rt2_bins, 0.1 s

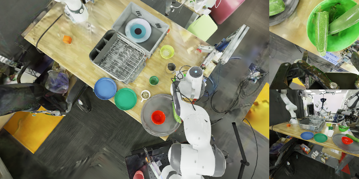R 607 -289 160, -5 -20 -98, 96 -28 1, 88. Camera 475 161 1328, 16 -4 -99, -23 -97 0

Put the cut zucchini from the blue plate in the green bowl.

0 128 128 131 128 128 128 1
